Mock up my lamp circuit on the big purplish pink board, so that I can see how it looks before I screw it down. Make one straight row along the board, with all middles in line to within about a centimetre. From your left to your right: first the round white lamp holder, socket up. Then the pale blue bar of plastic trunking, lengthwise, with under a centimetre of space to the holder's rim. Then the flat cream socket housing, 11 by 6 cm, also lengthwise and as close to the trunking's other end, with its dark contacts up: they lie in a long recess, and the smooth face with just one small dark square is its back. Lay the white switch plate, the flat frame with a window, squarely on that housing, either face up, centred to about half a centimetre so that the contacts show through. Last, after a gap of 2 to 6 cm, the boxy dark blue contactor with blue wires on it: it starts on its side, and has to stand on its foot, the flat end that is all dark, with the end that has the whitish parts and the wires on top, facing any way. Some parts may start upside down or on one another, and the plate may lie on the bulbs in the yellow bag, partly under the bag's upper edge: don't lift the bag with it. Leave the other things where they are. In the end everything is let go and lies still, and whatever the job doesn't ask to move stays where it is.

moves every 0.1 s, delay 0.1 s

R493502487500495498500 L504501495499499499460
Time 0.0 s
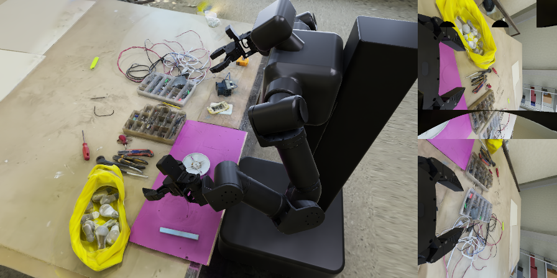C549 R497710550419558501502500600108e615697510 L448713387430557543551499586108e572697353

R486504473500490496500 L508503490499498497460
R481504466500487495500 L510503487499497496460
R487502477500491497500 L506501492499498498460
R488502478500492497500 L506501492499498498468e505494493
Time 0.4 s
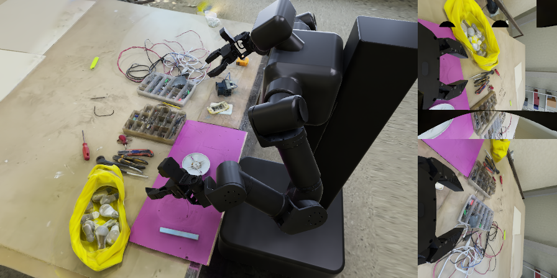C549 R491711540422562491489500599108e611696518 L451714383431561540549498587062e573696352

R486505471499490495500 L508503490499498497478e507492491
R481503466500487495500e477496534 L510503485498497497489
R487501479500491498500e486496523 L506501491
R488502481501492497500 L506502492499498498500
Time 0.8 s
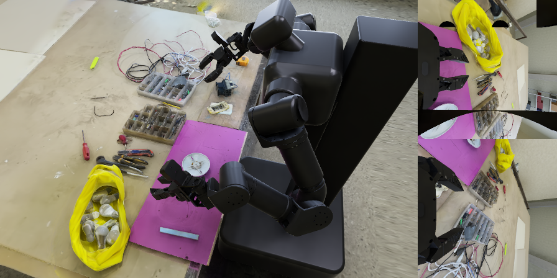C549 R486712530428566480475502597108e604696528 L454715379432563537546498589040e575694350

R486505472500490495500 L509503490499498497500
R482503466500487496500 L511503487499498496500e507492492
R488501480500492498500 L506501492e504492491
R491502478501491497500 L506501489498498498500
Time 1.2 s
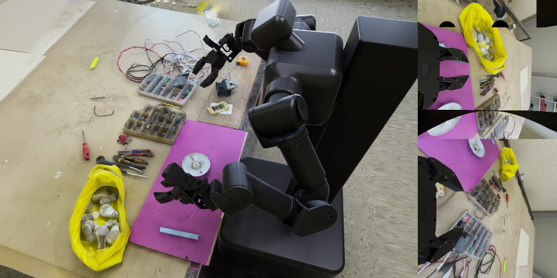C549 R481714520435570471463504593108e595694535 L457716376434566535544497590040e577693349

R491503470501488496500 L509503488498497497500
R489502465501487496500 L510503487498497497500
R491502465501487496500 L510503487499497497500
R493501463502486496500 L512503487499497496500e508491493
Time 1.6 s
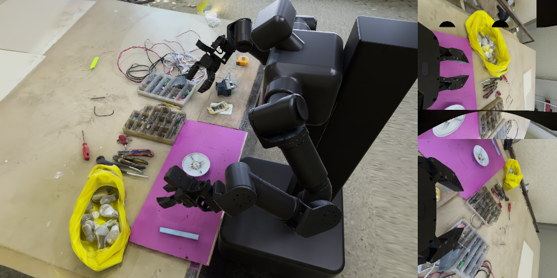C549 R478715509443573463450505587108e586693540 L460717371435570531541497591040e579691347

R495501466502487497500 L511503488498497496500e508489491
R498500466502486497500 L510503485497497497500
R501501464502485497500e472487513 L511503486498497497500
R501500467503487498500 L511503487499498497500
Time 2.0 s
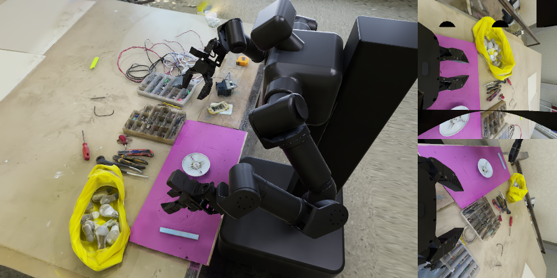C549 R477716492457577453433507574108e574689544 L465719366438574526536497593040e581688345

R502498468504487499500 L511503488499498497500
R506498465503486498500 L512503487498497496500
R507498466503487498500 L512503488498497496500e507488491
R507499467503487499500 L511502489498497497500e508486490
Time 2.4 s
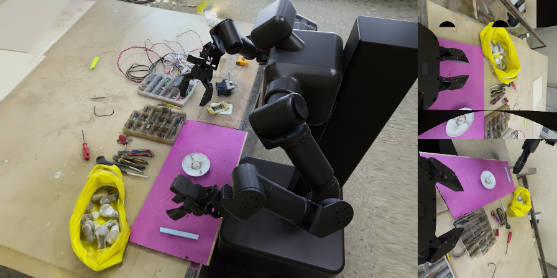C549 R479715479467580450421505561108e563685546 L469720362441577524533497594040e584686344

R508498463503486499500 L511504483498497496500
R508498465503486499500e469486499 L511504486498497496500
R507499465504486498500e466485496 L511503487498497497500
R505501466505487499500 L512502488498498497500e509487494
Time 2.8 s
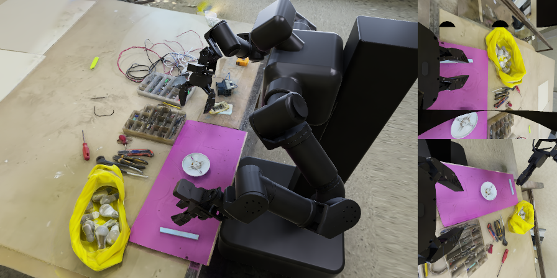C549 R483715465478583448411505545108e551680545 L474721356443580519529498596040e587682342

R507501464505487499500 L512503488499498497500e509484491
R507506465507488499500 L511503485498497497500
R504509466509489499500 L512504486498497496500
R504509466509489499500 L512504487498497496500
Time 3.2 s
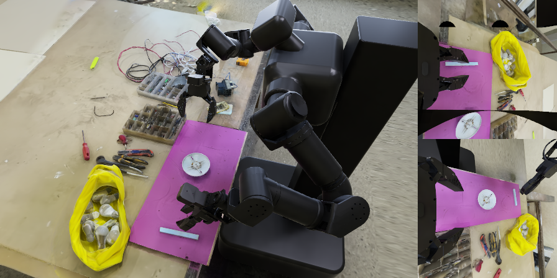C549 R486718451489588453405504530108e537674540 L478723352447583516526498597040e590677340

R501505480505494500500 L507502493499498498500e506485491
R502508481507495500500 L507502493499498498500e507481490
R503514476510494499500e468477473 L509504487497498497500
R503513471510492500500 L510504488498498497500
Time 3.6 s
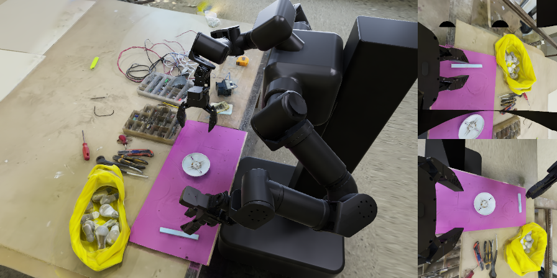C549 R487722441494592462402502521108e526667532 L482724349449585513523499597040e592673338

R501510480507494500500 L507503492499498498500
R502511485505496500500 L503505495e503485491
R501512488504497500500 L499506498e501483488
R502512489503498500500e490487489 L500507497
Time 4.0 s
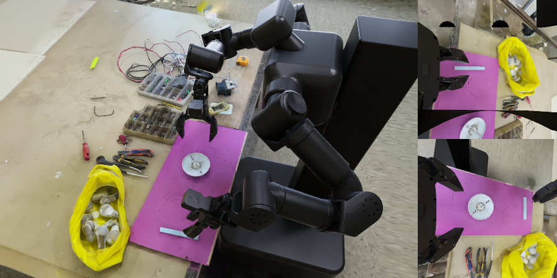C549 R488725435496595468401501515108e518662523 L483725347450586511521500598040e593670337

R501509492502498500500e490484493 L500506500
R497507496503499500500 L499504500
R499506495 L499504500e498489491
R501505495502499500500 L498503500e498487490
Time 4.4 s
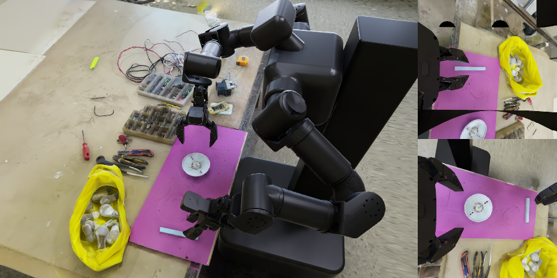C549 R488729431497596471401501513108e515658520 L482726347450586511521500598040e593667335

R501505496e493485496 L501505499
R501506496502498500500e492481497 L500504499
R496505498 L500503500
R499503498
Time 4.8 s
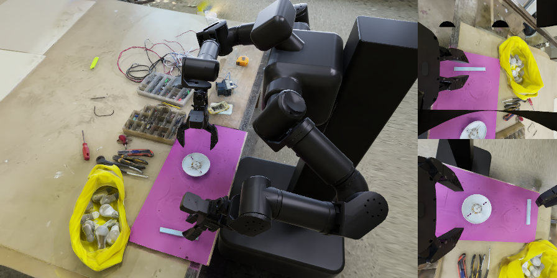C549 R488731430497596473401500512108e513654518 L482728347450586511521500598040e593664333

R501501499 Le497495495
Re497491500 Le497495495
Re497491500
R497501502
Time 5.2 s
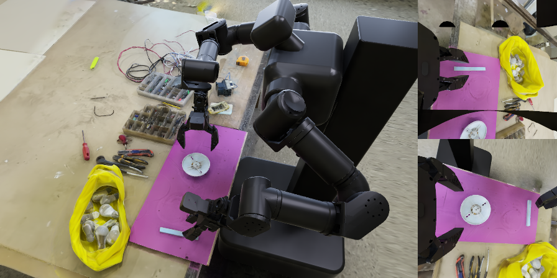C549 R489731429498596473401501511108e512653517 L482728346451586511521500598040e593663332

R498501501
hold
hold
hold
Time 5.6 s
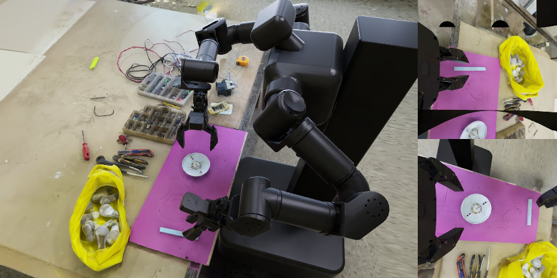C549 R489732429497596473401500511108e512652517 L482728347451586511521500598040e593663332

hold
hold
hold
R501512496 L493511500500499499500
R501522493 L489519501
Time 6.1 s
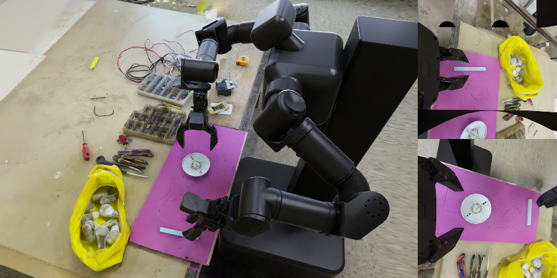C549 R488732429497596473401500511108e512652517 L481729346451586510521500598040e593663332

R504522493 L490517503
R504517494e498498494 L492515503
R502513494e497495495 L491514502
R499510498 L493512502
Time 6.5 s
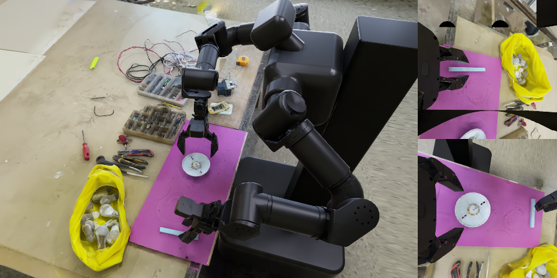C549 R489740426497596473401501511108e512654515 L478735347451587510520500598040e588667331

R499508498 L494509501
R500507497 L495508501
R502506497 L496506501
R502504495 L496505501
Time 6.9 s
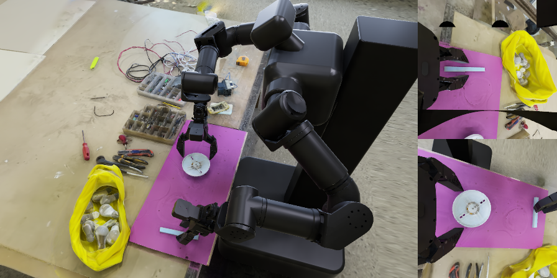C549 R488742426497596473401500512108e512654513 L476739347451587510520500598040e586668330

R501504494 L496505500
R501504494 L496505501
R501505494 L496505501
R502503496 L497503500
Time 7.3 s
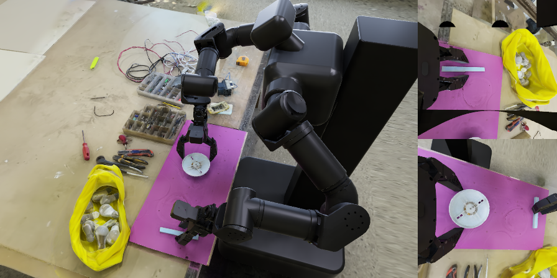C549 R488744424497596473401500512108e512655512 L474742348451587511520500598040e585669330

R502501498
hold
hold
hold
R501500499500499500460 L500499500500500500460
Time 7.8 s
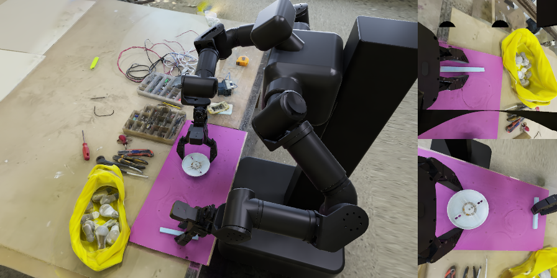C549 R488744423497596473401500511108e512655511 L474742348451587510520500598040e584669330

R501500499500499500460 L500499501500500500460
R501500499500499500460 L500500501500500500470
R501500499500500500460 L500499500499500500486
R501500499500500500460 L501499500500500500486
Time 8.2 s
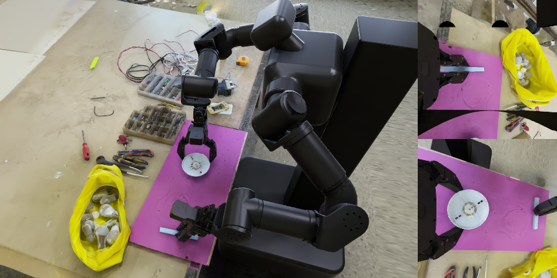C549 R488744423497596473401500511104e512655511 L474742348451587510520500598015e584669330

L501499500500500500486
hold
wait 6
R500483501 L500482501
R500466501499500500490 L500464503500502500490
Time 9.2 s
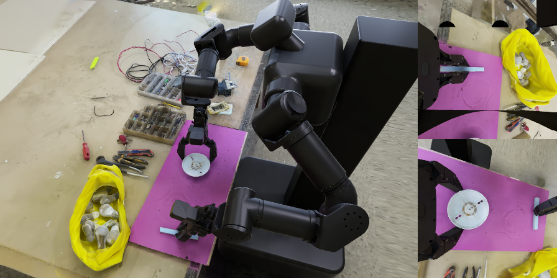C549 R490743423498597474401501511104e512654513 L475740348453587511520499598015e584668329

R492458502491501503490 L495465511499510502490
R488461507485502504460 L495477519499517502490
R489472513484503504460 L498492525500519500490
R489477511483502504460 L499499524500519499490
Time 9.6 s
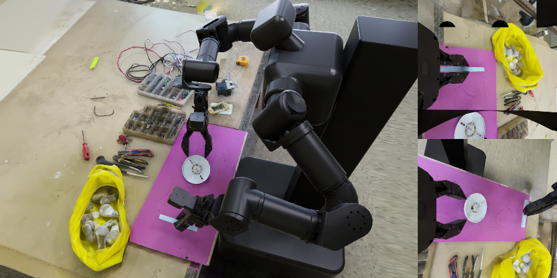C549 R487728424494590458401499512056e514652524 L473729355453586519539500592015e581663325

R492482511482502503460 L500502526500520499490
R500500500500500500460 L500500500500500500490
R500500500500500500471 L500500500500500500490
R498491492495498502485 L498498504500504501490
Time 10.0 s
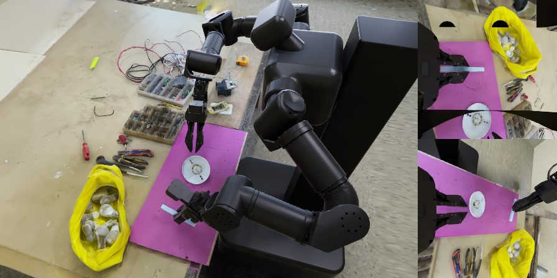C549 R487724423493585447401498511001e519652534 L473729359456586524549500587015e578659321

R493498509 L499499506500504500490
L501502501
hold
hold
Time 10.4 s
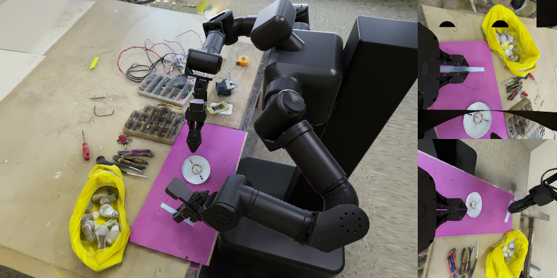C549 R485723425491584446401498512000e520652536 L473729360457586525551501586015e577658320

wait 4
R501494504501494505538
R502487508502487509538
R503489506503484511532
R502496503503484512514
R505500500503483511500
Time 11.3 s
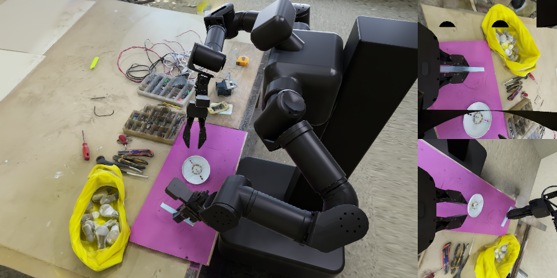C549 R485720427490584446401485495036e520646538 L473729360457586525552501586015e577658320

R504501501503483511500
R503500501503484511500
R504501501503484511500
R504501500503484511500e501494503
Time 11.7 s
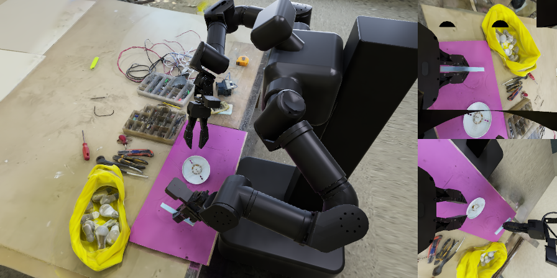C549 R487720427490584447409470471038e520641540 L473729360457586526552501586015e577658320

R504501501503484511500e501495503
R505501500502484510500
R504501500503484511500
R502501501503484511500
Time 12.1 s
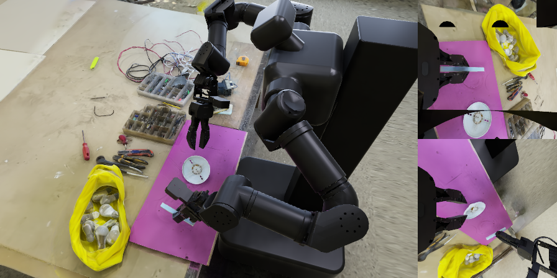C549 R489720426488584447427457447038e520637540 L473729360457586526552501586015e577658320

R503500500503484511500
R502501500503484511500
R503501499503483511500
R502501500503484511500
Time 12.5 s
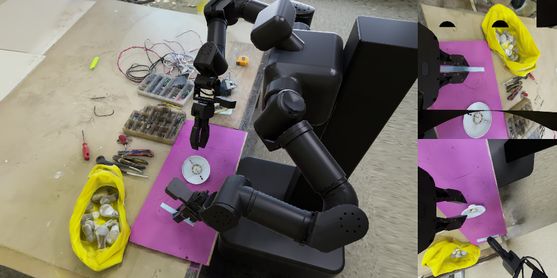C549 R491720426488584447450449430038e519633540 L473729360457586526552501586015e577658320

R502500500503484511500e499495499
R502500499503484511500e499496498
R502500499502484511500
R501500500501491506500
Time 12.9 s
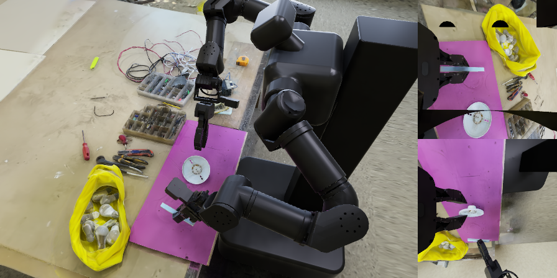C549 R492720426487584447476446420038e519631539 L473729360457586526552501586015e577658320

R499500500501498502500
hold
hold
hold
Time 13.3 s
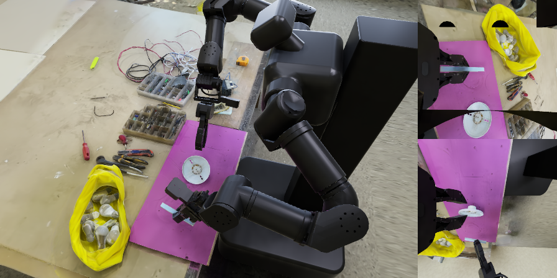C549 R492720426486584448478446419038e518630539 L473729360457586526552501586015e577658320

hold
R498509494
R498516490499500501500
R498516490
R499513493
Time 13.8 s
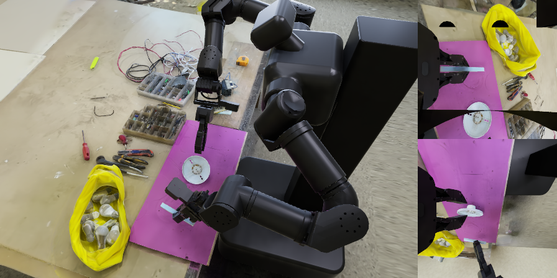C549 R491723423486584447479445419038e517632536 L473729360457586526552501586015e577658320

R497511493
R498510494
R499508495
R498507495e500511498
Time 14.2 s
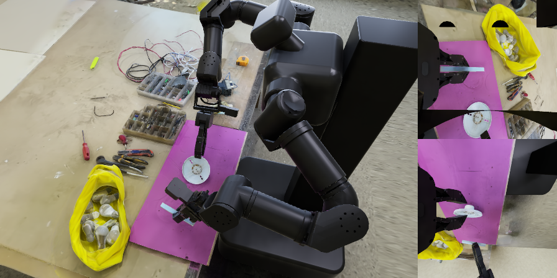C549 R491728421486584447479445419038e515635534 L473729360457586526552501586015e577658320

R498505496e501511499
R499504496
R499504496
R499505495
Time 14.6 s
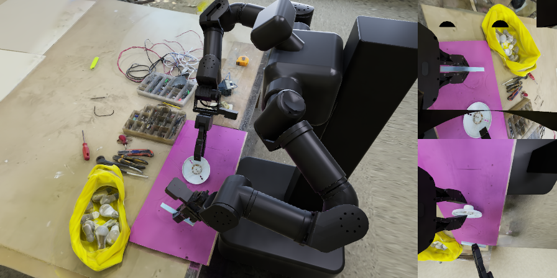C549 R490730420486584447479445419038e515638533 L473729360457586526552500586015e577658320

R499503497
R499502499
hold
hold
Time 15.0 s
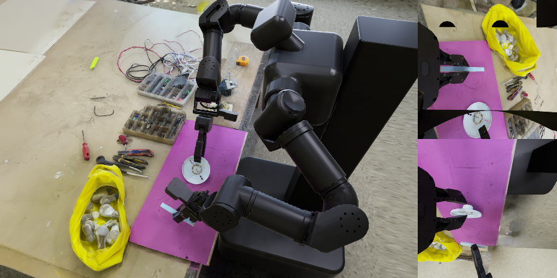C549 R490731419486584447479445419038e515638532 L473729360457586526552500586015e577658320

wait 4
R499500500500500500462
R499500500500500500462
R500499500500500500471
R501499499500499500491
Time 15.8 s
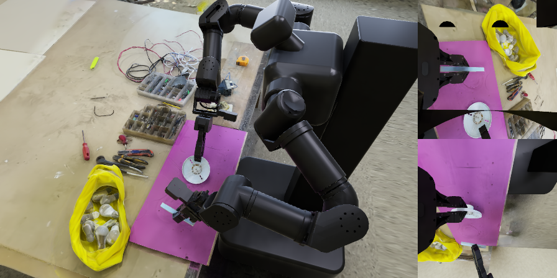C549 R490731419485583447479445419009e515639532 L473729360457586526552500586015e577658320

R501500499500499500492
R500500500500500500492
hold
hold
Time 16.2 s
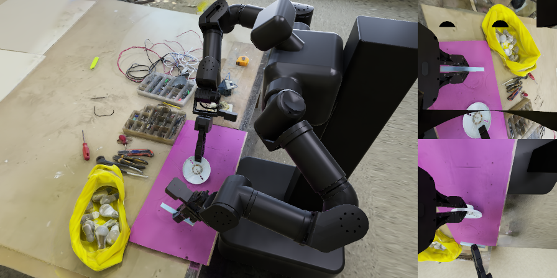C549 R490731419486583447479445419009e515638532 L473729360457586526552500586015e577658320

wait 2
R500485501499501499492 L502500507
R500470502498503497492 L503500515500501500490
R498469501498503498492 L503499516
R497479503495507495492 L502500515500505500490
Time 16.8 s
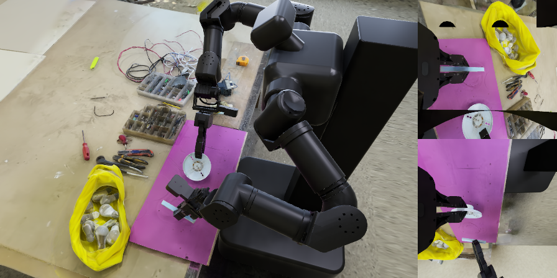C549 R490724419487583446476445420009e516637535 L473729363457586526552500585015e576659320

R498487507492511490492 L500500515500509500490
R497492509491513488492e517517522 L501501515500511500490
R499494509491513487492e517519520 L501502512500510500490
R501495508491513487492 L502503511500509499490
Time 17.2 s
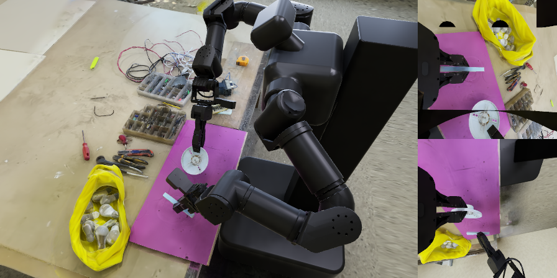C549 R490719422489579440457442431009e521639541 L473729369460586531562501579015e573657318

R499495508491513488492 L501502511500510499490
R499495508491513488492 L501502510500510500490
R498495509491514487492 L501503510499510500490
R498495509491514487492 L501503511499509499490
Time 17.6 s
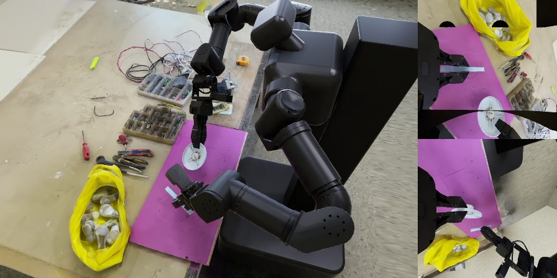C549 R490717426491572431432445451009e528645549 L473729375465586537573501568015e567653315

R498496508491513488492 L500502511500510499490
R499496508491513488492 L500502510500510500490
R499496509491513487492e520515512 L501502510500509500490
R499495509491514487492e521515512 L502502511500509499490
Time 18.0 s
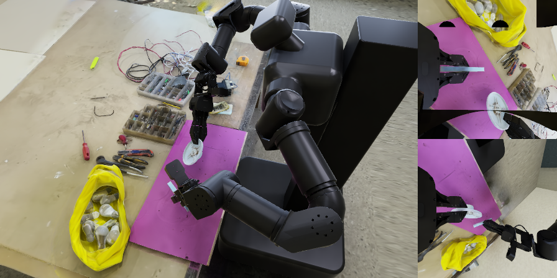C549 R489715429490564424416454472009e535649554 L473729379471586542582501557015e561651313

R499496509491514487492 L501502510500510499490
R499495508491513488492 L500502510499510500490
R498496509492513488492 L500502510499510500490
R499496509492513487492 L501502511500510499490
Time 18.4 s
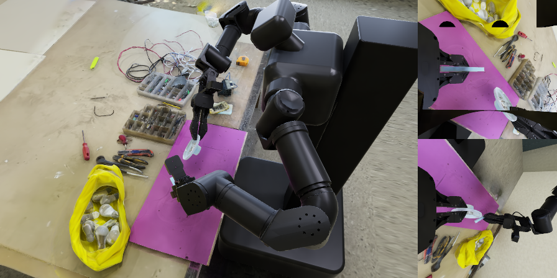C549 R489714432486558419406466491009e541652558 L473730383476586545589501546015e555649312

R499495509491513487492 L500502510500509499490
R498496510491513488492 L500502510500509500490
R499495509491513488492 L500502511500510500490
R499495509491513488492 L501503510500510499490
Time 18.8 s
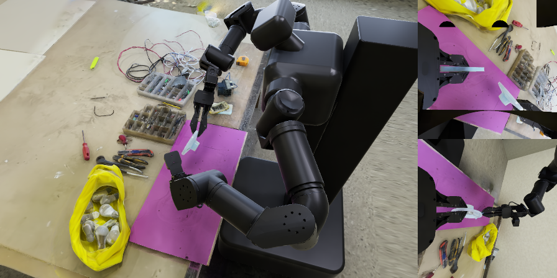C549 R488712436481551416402484513009e548654561 L472730388483586548594500533015e548647311

R499495509491513488492e519508506 L500502510499510500490
R499495509492513487492e519508505 L500502510499509500490
R500496509491513487492 L501502511500510499490
R499495508491513488492 L500502510500510499490
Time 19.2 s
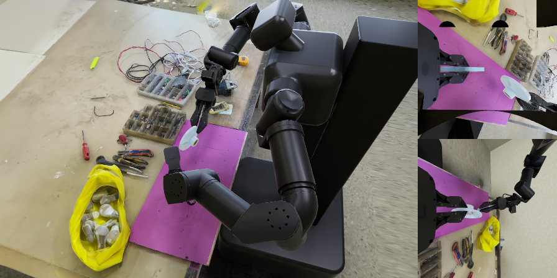C549 R487709440472543414406507534009e556657563 L473730394491586550598500518015e540645312

R499496509491513488492 L499502510500509500490
R499494509491513488492 L499502510500509500490
R499496510491513488492 L500502510500510500490
R499495509491513488492 L499501510499510500490
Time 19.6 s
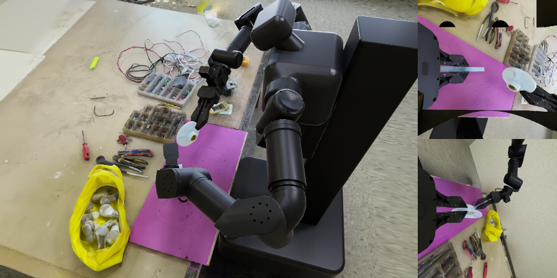C549 R487708443464539415415525547009e561657565 L472731398497586551600500506015e533644313

R499496509492513487492 L500501510499510500490
R499495509492513487492 L499501510500510500490
R499494509491513488492 L499502510500509500490
R499495509491513488492 L499502510500509500490
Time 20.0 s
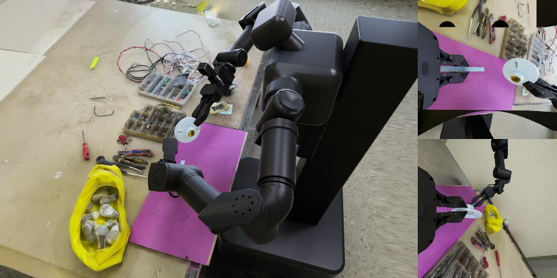C549 R486706448454536419434548558009e566657567 L472731403505586550600500490015e523641315

R499496509491513488492 L500502510500510500490
R499495509491513488492 L500503509499510500490
R500496508492512488492 L500503509499509500490
R500497505495507493492e510504500 L500502505500506500490
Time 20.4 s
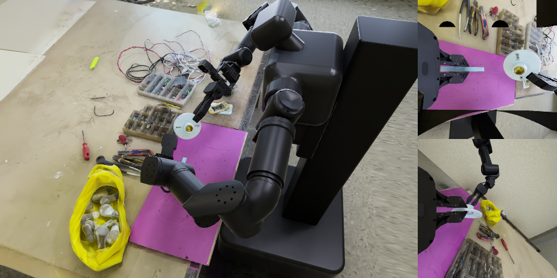C549 R485705452446535424456565562009e571657567 L472731407512586549597500476015e516640318

R500497503496505496492e508504499 L500505501
R500499503497505496492 L501507500499501499490
R500498503497504496492 L501508501
R500498503497504496492 L500507501500502500490
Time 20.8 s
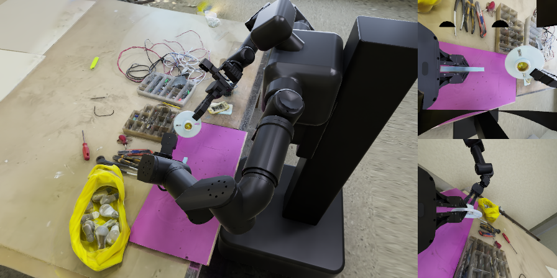C549 R485704453443535425464570561009e573658568 L472733408513586548596500473015e512639320

R499498504497505496492 L501508501
R499498503497504496492 L501508501
R499499501498502498492 L501505500
L501502499
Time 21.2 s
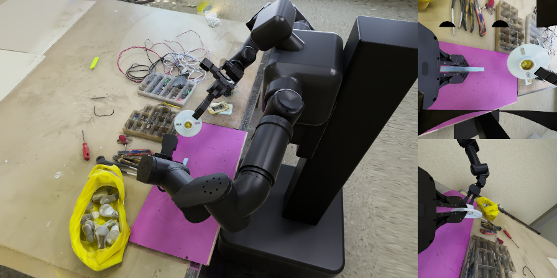C549 R485704454441536427470574560009e574658568 L472736409514586548596500472015e510639321

hold
hold
L500505500500501500490
L500509499
L500510498
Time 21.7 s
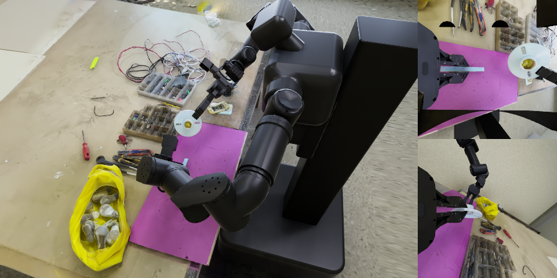C549 R485704454441535427470574560009e574658568 L472736409514586549596500471015e510639321

L501508498
L501507499
L500507500
L500507500
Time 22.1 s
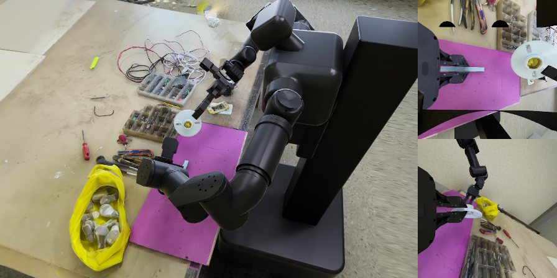C549 R485703454441535427470574560009e574658568 L472739408514586548596500471015e508639322

L500506499
L501504499
hold
hold
